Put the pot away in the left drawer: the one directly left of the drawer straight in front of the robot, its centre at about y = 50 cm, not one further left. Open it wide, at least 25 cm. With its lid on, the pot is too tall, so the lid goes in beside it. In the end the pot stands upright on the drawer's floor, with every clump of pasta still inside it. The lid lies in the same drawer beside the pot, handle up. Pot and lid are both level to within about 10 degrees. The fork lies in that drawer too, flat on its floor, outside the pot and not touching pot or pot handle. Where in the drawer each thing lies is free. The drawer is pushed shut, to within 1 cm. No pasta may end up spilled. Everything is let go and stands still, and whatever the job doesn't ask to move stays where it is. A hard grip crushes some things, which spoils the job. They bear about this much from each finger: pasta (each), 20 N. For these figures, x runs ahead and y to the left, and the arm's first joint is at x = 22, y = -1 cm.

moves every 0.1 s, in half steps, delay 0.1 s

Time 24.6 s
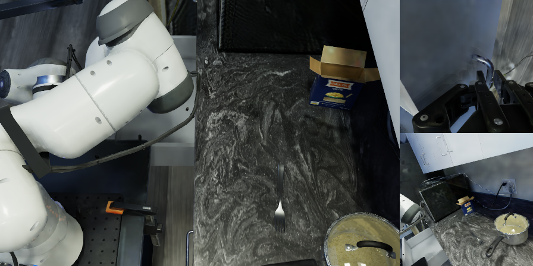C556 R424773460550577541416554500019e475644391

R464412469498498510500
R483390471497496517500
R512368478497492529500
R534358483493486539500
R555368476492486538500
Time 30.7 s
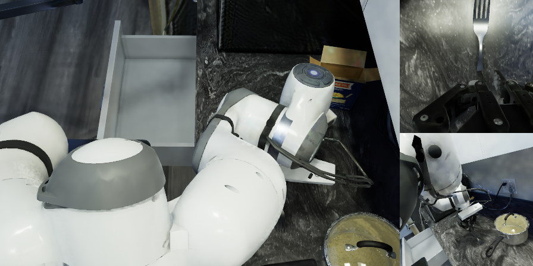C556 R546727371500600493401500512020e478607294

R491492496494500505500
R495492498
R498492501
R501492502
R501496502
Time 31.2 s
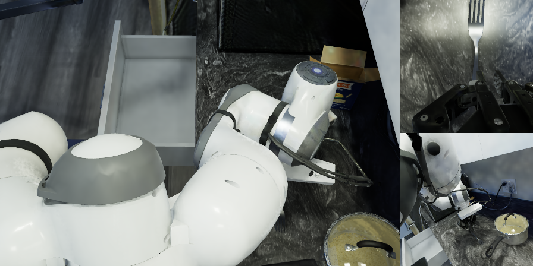C556 R544726371497600491401498512020e478606295

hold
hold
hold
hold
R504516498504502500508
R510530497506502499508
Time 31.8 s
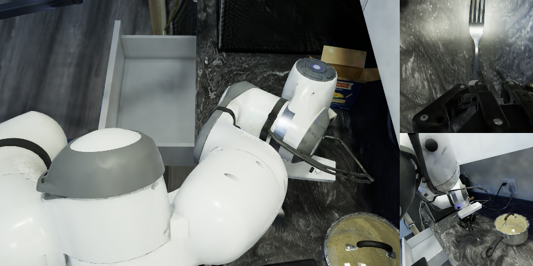C556 R545726371497599490401499512021e478606296

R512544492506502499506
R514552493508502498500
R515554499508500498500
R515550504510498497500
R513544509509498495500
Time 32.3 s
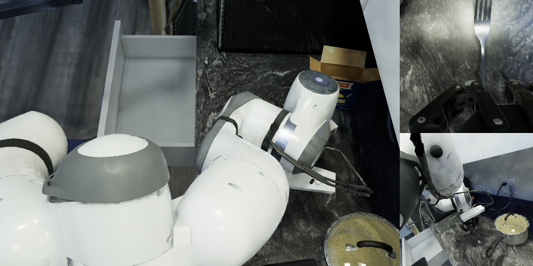C556 R545731367496599490401497514028e479607295

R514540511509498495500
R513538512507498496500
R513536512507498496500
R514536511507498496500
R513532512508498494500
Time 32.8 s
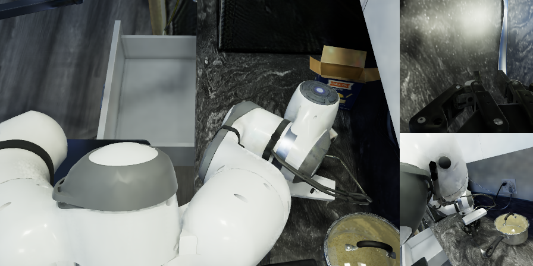C556 R545735365495599490401497514028e480610294

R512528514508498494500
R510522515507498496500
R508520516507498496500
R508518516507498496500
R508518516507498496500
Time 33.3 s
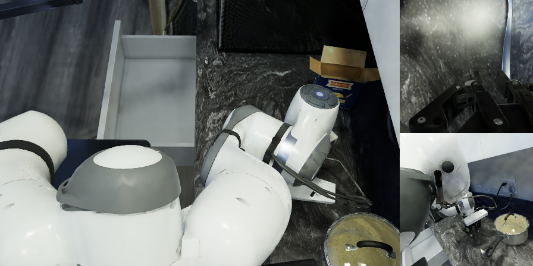C556 R546737365496599491401497514028e481611294

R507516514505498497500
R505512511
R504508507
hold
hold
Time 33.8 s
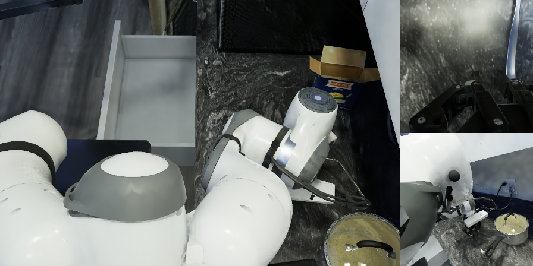C556 R547739367497600493401498513028e481613293

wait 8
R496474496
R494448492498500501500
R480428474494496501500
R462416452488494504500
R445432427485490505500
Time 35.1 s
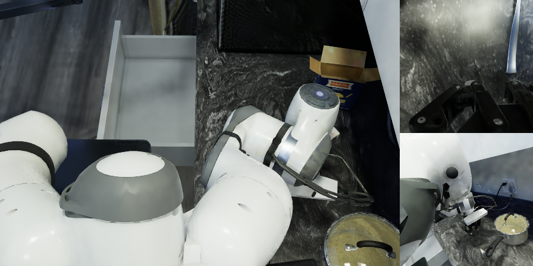C556 R548734367499600493401500512028e479611293

R432456411483490506500
R436488414486492507500
R445510422488494506500
R458518438489494505500
R471516452491494505500
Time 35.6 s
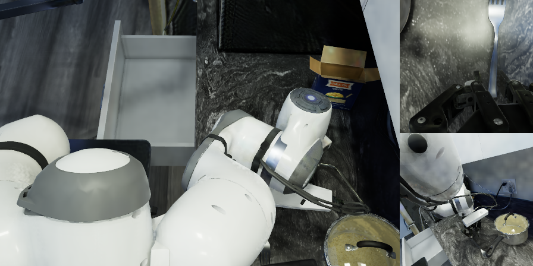C556 R540732355497599487400498510028e473605289

R479514463495494503500
R487510471496494500500
R489510474
R489510479
R491510482
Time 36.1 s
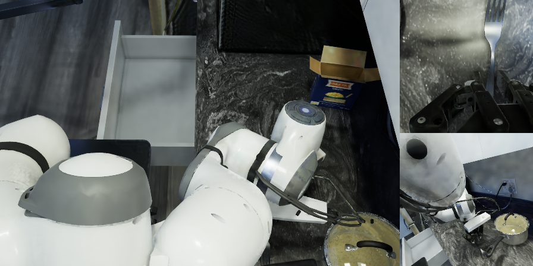C556 R539736350496599484400497508028e473605288

R493510486
R494510488
R493508490
R493504495
R493500499
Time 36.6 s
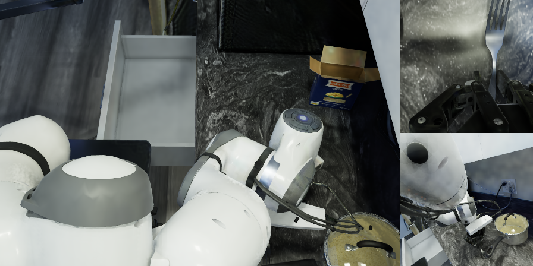C556 R538739348496598483400498508028e473606288

R494498501
R494498501
R494498501
R494498501
R494498501
R494498501
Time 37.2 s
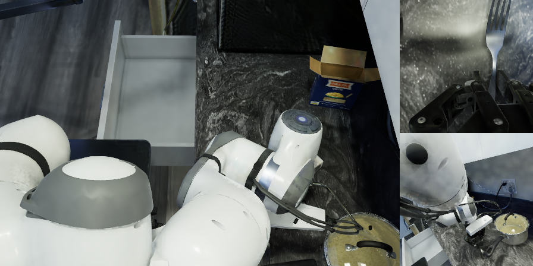C556 R538739348497599484400498507028e473606288

R496498500
hold
hold
hold
hold
R502498499500500500472
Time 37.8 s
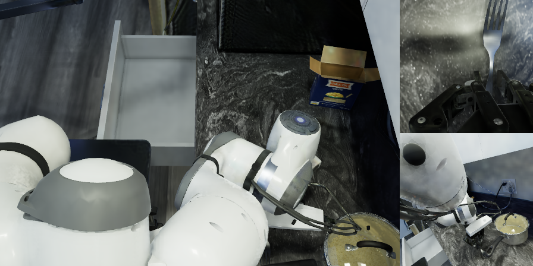C556 R537739348497599484400498507028e472606287

R502498499500500500472
R502498499500500500475
R500498500500500500485
R500498500500500500492
R500498500500500500492
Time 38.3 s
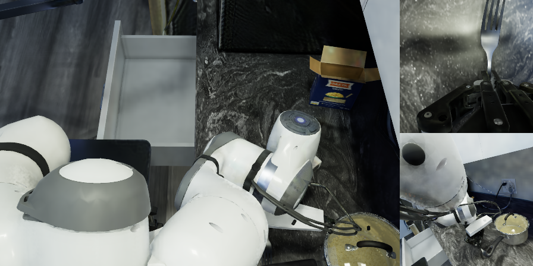C556 R537739348497599484400498507008e472606287

R500498500500500500492
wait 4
R499476512
R499454525
R498434539
R495424543
R482432549493500504492
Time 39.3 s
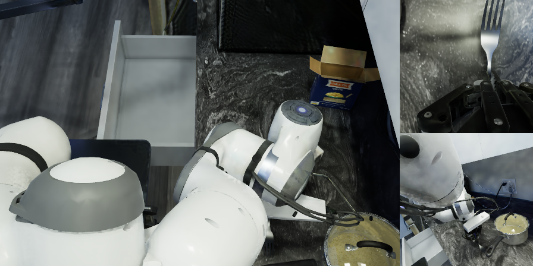C556 R538732354498599487400498506008e471604288

R472442555492498502492
R460460563492498502492
R454472568492498502492
R449480573490500503492
R448484574489500501492
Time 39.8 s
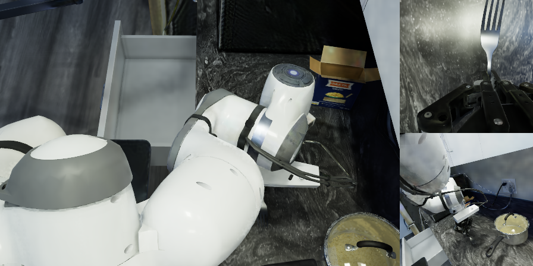C556 R532724368497599488400497501008e472600292

R450486574491500500492
R451488572490500498492
R451490572490502498492
R450492570490502498492
R450492570490500498492
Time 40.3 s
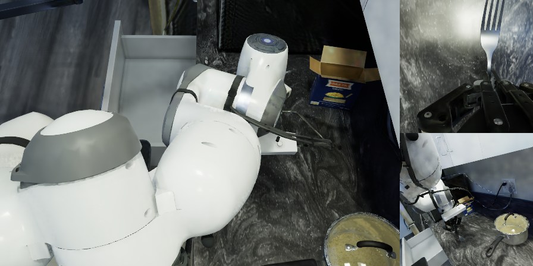C556 R522723384497599488400497497008e476599299

R448494569490500498492
R447496567490500498492e523496554
R444498566492498497492e523500554
R442502567493498499492
R440506568493498499492
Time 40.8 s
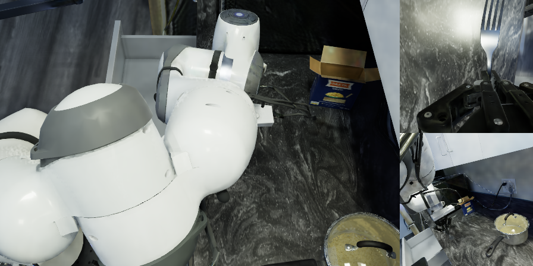C556 R511723398498599486400497492008e480599308

R440510566495498498492
R438514567495498498492
R435518567496496500492
R436524564496496500492
R435528562495496498492
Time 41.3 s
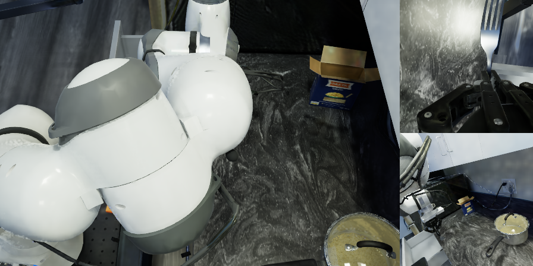C556 R498724411499599486401497486008e483600317

R437532561495496498492
R438536563496494497492
R440540564496494497492
R443546565496494497492
R447552567498494496492
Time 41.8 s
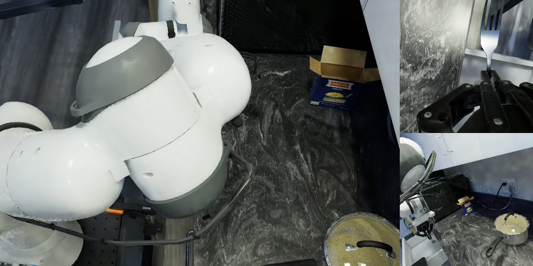C556 R484728421499599484402496478008e487603328

R449556568498494496492
R452562569498492496492
R452566569499492498492
R454570568499492498492
R456574567501492497492
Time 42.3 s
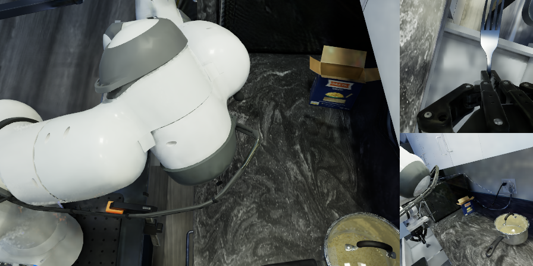C556 R473737431502599483405496469008e490609341

R473560552
R475558548501498497492
R481554543502498499492
R482554540501498497492
R485548537
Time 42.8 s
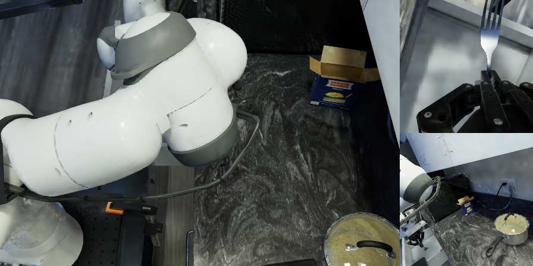C556 R467745438503599484407496463008e492616350

R487544531501500497492
R490540530
R493538526501502497492
R492536524
R494536523501502497492
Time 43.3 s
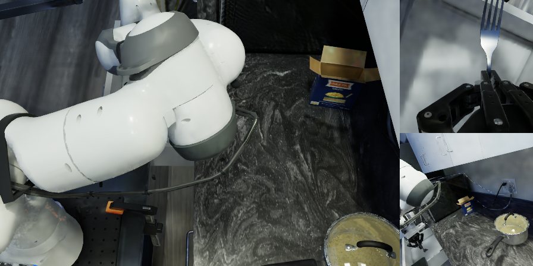C556 R464749441503599484408496461008e493620355

R493534522
R493534522501500497492
R494530519
R497526517
R500522513
